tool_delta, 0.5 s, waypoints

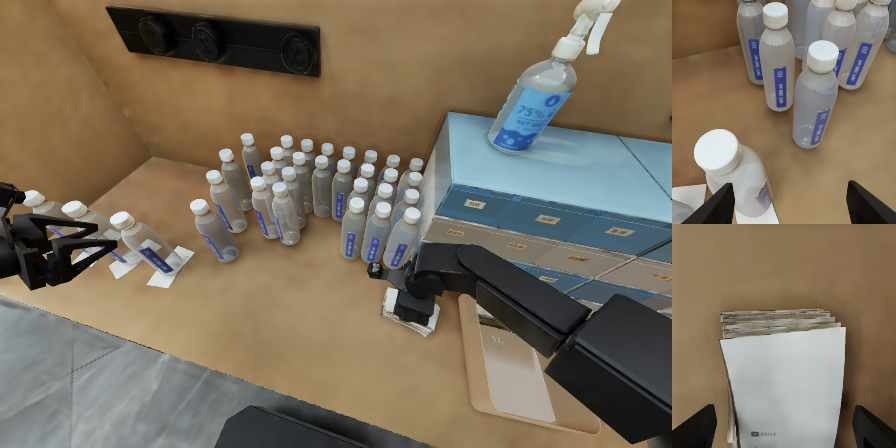R 177 528 196, 0 100 -1, 36 1 93, 74. L -394 337 232, 46 53 71, 84 0 -54, 61. Base. Camera 571, 2 78 62, 100 -3 0

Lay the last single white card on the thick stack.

R496499476501499505502 L500500500500500500502 B500500500
